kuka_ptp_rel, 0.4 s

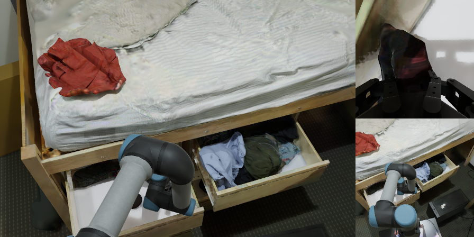R joints -196 14 73 -195 -94 107, 611 -63 -526, 27 -16 -95, -79 53 -32, 41. Camera -202 -103 1106, 60 0 -80, 0 -100 0

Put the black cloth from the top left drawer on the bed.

PTP_REL {A1 -2.04, A2 -8.63, A3 18.07, A4 -9.44, A5 0.41, A6 -1.95}
GRIP(1.2)
